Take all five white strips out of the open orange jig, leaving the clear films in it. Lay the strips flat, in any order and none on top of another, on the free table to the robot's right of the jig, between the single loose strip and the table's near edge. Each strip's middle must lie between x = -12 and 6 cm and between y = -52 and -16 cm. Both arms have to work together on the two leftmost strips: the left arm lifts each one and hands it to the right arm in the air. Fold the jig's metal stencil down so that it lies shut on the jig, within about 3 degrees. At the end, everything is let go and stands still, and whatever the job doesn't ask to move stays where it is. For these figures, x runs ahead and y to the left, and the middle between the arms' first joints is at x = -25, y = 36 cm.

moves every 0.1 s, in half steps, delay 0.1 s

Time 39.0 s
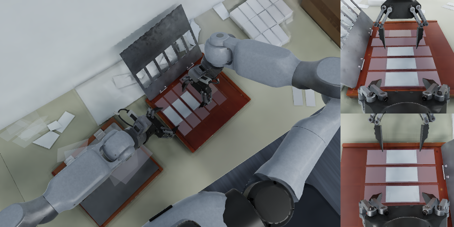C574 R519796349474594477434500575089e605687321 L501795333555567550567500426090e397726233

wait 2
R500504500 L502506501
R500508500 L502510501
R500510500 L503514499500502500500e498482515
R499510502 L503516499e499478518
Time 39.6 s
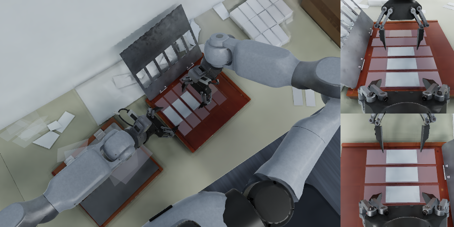C574 R519797349474594477434500575089e605688322 L502796333556566550567500425090e397725234

R499510502498500499500 L497514501
R500506500 L498508499
hold
R502502501500498500474 L500502500499500502473
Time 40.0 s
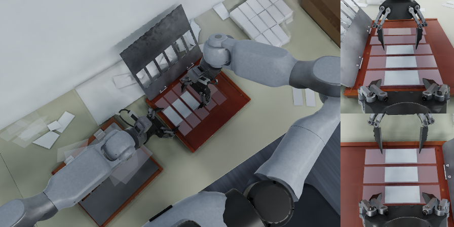C574 R518798349474594476434501575089e604688322 L502798334556567550566500425090e397723236

R502502501500498500474 L500502500499500502473
R502502501501500498480 L497504498499500502481
R503506502501502498489 L495506497497500501490
R504506500501500498489 L495506497497500501490
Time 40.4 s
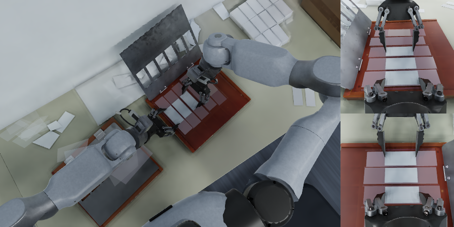C574 R518797348474594476433501574075e604688323 L502797334556567550566500425074e397723236

R504506500501500498489 L495506497499500502490
R506506501 L497506498
R506506501 L497506498
R504506500 L497506498
R504506500 L497504498
R506506501 L497504498
R506506501 L497504498
R504506500 L497504498
R504506500 L497504498
R506506501 L497504498
R506506501 L497504498
R504506500 L497504498
R504506500 L497504498
R506506501 L497504498
R506500501 L497498498
R508492502 L495490497
R508482502 L497480498
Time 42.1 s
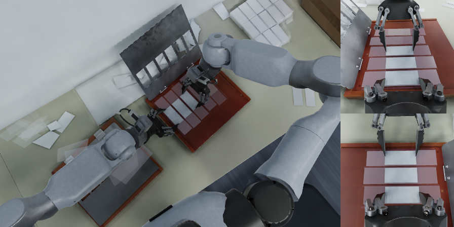C574 R518797348475594476433501574075e604688322 L501797333555568549566500425074e397722236

R502472504 L502468501e491468511
R498462503 L507454504e489460515
R498458503 L509448505
R496472502 L510464503
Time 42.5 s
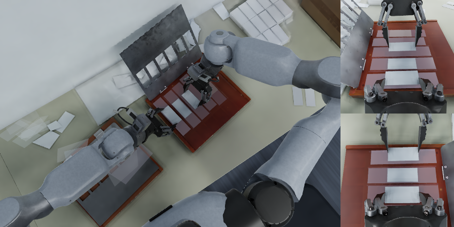C574 R519791348475594476433501574075e605687321 L500792333554569548567500425074e395718237

R496488502 L510478506
L509486505
L509486505
L509486505
L509486505
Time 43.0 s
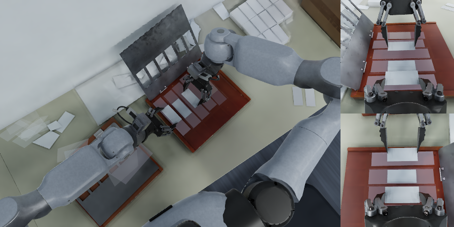C574 R519790349475594476433501574075e606686321 L500791333554568549566500425074e395717237

L510488503
L509492501
L504496500
hold
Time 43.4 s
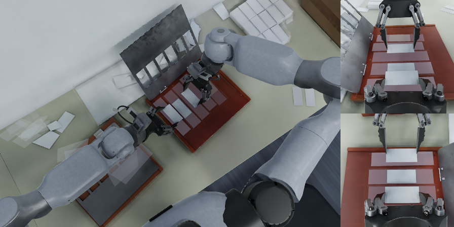C574 R519790349475594477433501574075e607686320 L501790333555567549566500425074e395717237

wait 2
R529502503500508500490
R558502503500514500490
R573504505500518500490
R572504503500518500490 Le497472512
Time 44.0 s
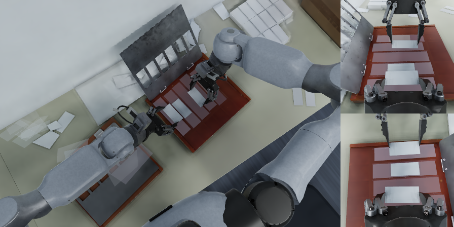C574 R528790350473594479440501580075e613686314 L501789333555567549566501425074e395716238

R571504504500518500490 Le497466517
R571504504500518500490 L502484504
R571504504500518500490 L510466506
R571504502500516500490 L515450513
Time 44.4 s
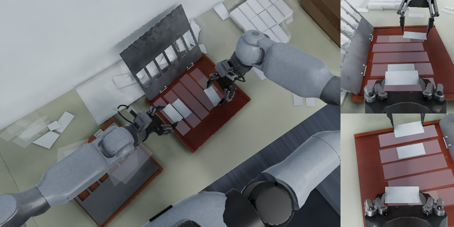C574 R543790351470594483451500587075e622687304 L502786334555568549566500425074e395712240

R571504502500516500490 L509470508e501458522
R572502503500518500490 L504488505e501458519
R573504505500518500490
R572504507500518500490
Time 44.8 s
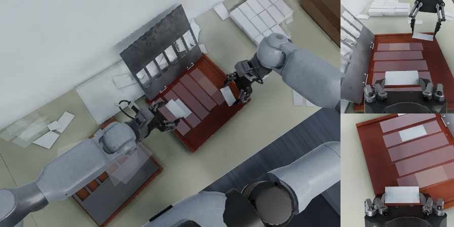C574 R557790351468594487462500593075e629688293 L504782335555567549566501425074e395707243

R573502505500518500490
R573502505501518498490 Le501466514
R574502508501518498490 Le501462514
R574502508500518500490 L496502500
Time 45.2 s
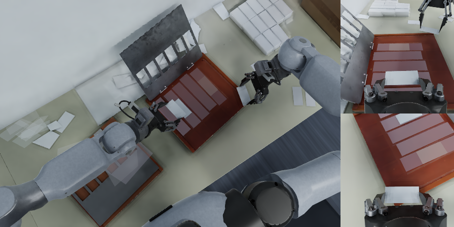C574 R572791352467594491475500597075e634689284 L504782335555567549566501425074e395704244

R575504506500518500490
R573504505500518500490
R575504506500518500490
R575504506498518499490 Le503472511
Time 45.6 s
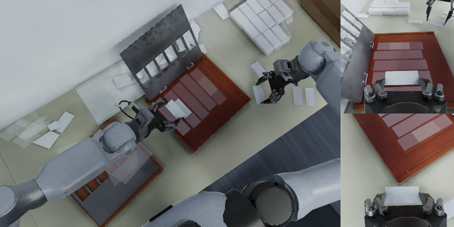C574 R586791353465594496487500599075e636690277 L503782335555567549566501425074e395702245

R576506505498520499490 Le503472511
R576506505501520498490
R571508504501518498490
R545506503500510500490e500488496
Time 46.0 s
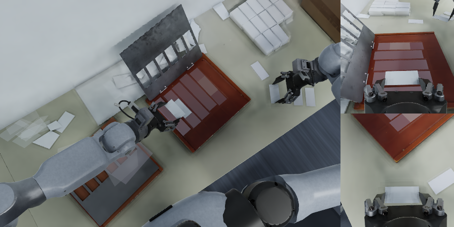C574 R601792354465594500501500600075e637689273 L503782335555567549566501425074e395700245

R532518500e498486508
R531526502
R531528499498502499490 Le502482508
R524522498 Le502482508
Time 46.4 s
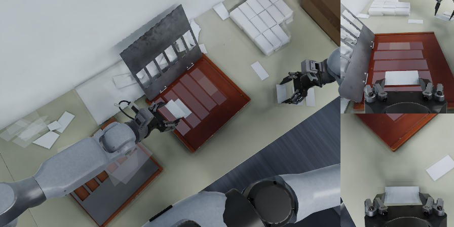C574 R606795355465594501502500600075e637688273 L504782335555567549566500425074e395699246

R520518498
R516516500
R514514499501502498490
R512512500
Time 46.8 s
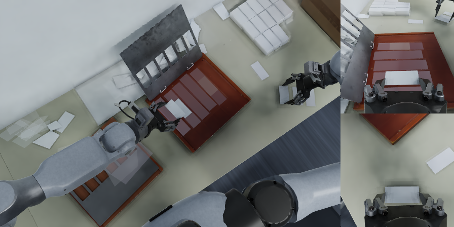C574 R609798355465594501503500600075e637688275 L503782335555567549566501425074e396698246

R511512497
R511510497
R508508498
R505508499
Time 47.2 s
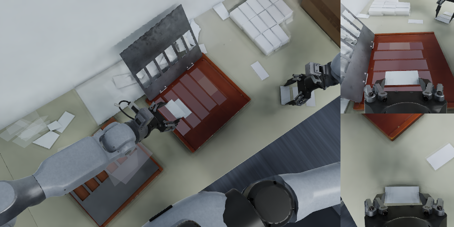C574 R611799355465594502504500600075e637688275 L503782335555567549566501425074e396697247

R503508499498500499516
R503508499498500499516
R503506499498500499512
R504504498
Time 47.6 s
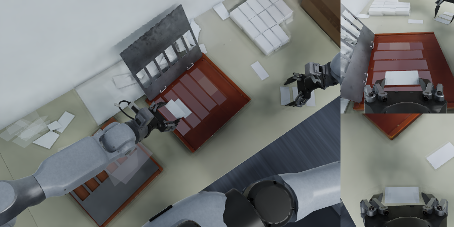C574 R611800355465594501504500600089e637688276 L503782335555567549566501425074e396697247

R502502497
R502502497
R502502497
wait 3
R496472500
R491444499
R454434504503490502500
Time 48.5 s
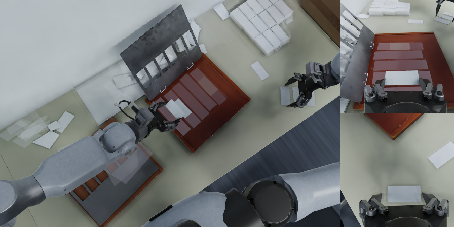C574 R611796354466594500504502600089e637688274 L503782335555567549566501425074e396697247

R420438502503478502500
R409460501503476502500
R417482500502482501500
R424492495500484500500
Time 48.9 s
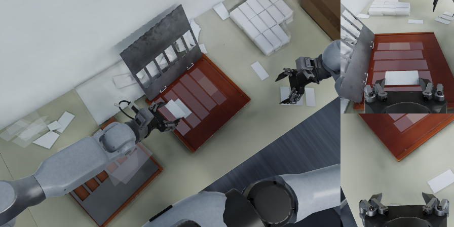C574 R596788353466594496491501600089e637688274 L503782335555567549566501425074e396697247

R423492497502482501500
R425492498501482503500
R425490498501482503500
R425490498502484501500
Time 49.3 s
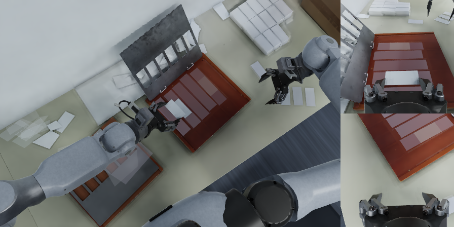C574 R581787352466594492478501598089e635688280 L503782335555567549566501425074e396697247

R423490497500484500500
R423490497500482500500
R425490498502482501500
R426492496502482501500
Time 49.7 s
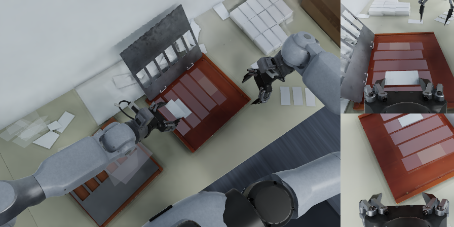C574 R565785351468594487465501594089e632688288 L503782335555567549566501425074e396697247

R425492498502484501500
R425490498502484501500
R425490498502482501500
R423490497500482500500
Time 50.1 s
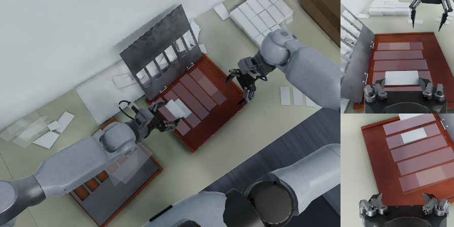C574 R552784350470594484456501590089e628688296 L503782335555567549566501425074e396697247

R423490497500484500500
R426490496501484503500
R426492496501484503500
R426492496502484501500
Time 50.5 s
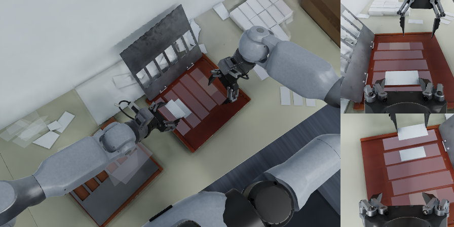C574 R537783349472594480446501584089e621687306 L503782335555567549566501425074e396697247

R426490496502484501500
R427490495500484500500
R431494488500486500500
R440496484502490501500
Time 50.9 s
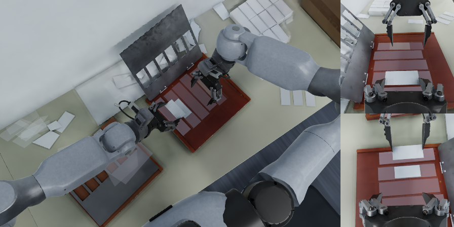C574 R522782347474594477437502577089e613687315 L503782335555567549566501425074e396697247

R451498481501494503500
R459500483499496502500
R472500488
R476500489
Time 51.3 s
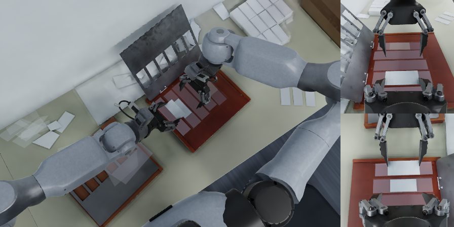C574 R515782344475594476434501575089e608687319 L503782335555567549566501425074e396697247

R481500489e488488509
R482500487e489486507
R489500491
R488500493
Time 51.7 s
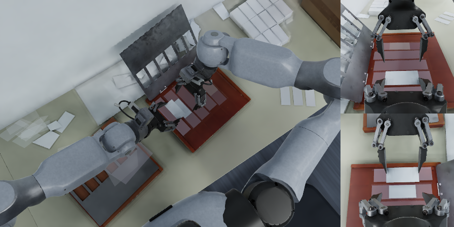C574 R511783341475594476434501576089e606685321 L503782335555567549566501425074e396697247

R488500493
R488500493
R489500491
R492500493
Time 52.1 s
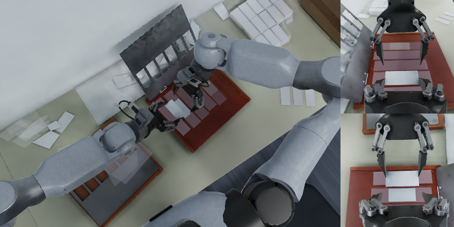C574 R510783340474594477435501576089e605685321 L503782335555567549566501425074e396697247

R495500497
hold
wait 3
R491500495
R487502490
